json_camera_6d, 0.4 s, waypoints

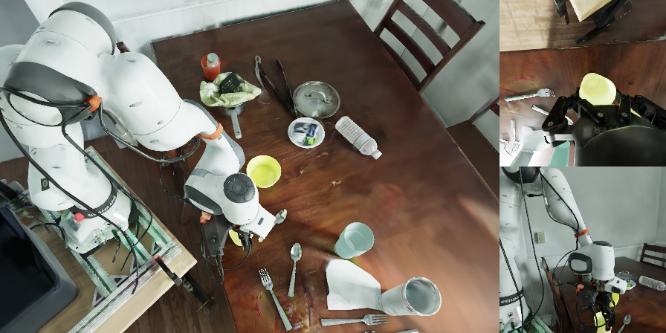R -24 202 1018, -1 46 89, -28 -86 44, 76. Camera 1066, 2 -46 -89
{"arm": {"position": [-0.024, 0.202, 1.018], "rotation": [-0.961, 0.244, -0.132, -0.277, -0.856, 0.437], "gripper": 0.076}}

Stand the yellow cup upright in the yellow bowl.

{"arm": {"position": [0.000, 0.104, 0.998], "rotation": [-0.914, 0.354, -0.197, -0.405, -0.817, 0.410], "gripper": 0.037}}
